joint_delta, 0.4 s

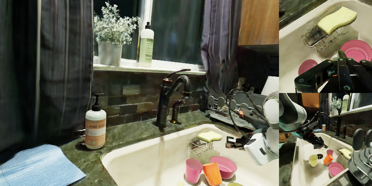R joints 1 10 0 -165 -154 128 13, 413 -68 -19, 76 -34 -55, -53 -81 -24, 0. Camera 130 603 291, 82 -55 -18, -54 -84 9

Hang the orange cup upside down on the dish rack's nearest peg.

R511518503539550567393545
